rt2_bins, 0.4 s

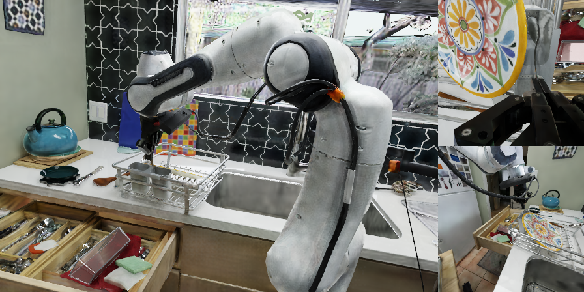R 602 -70 184, 23 -16 -96, -33 91 -23, 3. Camera -105 486 490, 58 -77 -27, -78 -62 10

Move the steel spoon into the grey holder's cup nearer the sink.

0 128 128 128 128 128 128 254
